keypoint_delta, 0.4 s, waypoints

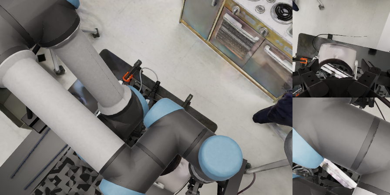R 141 773 43, 3 100 -3, -40 -1 -92, 85. Camera 1073, 0 95 32, 100 0 0

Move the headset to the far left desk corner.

R484549511456504502566495486
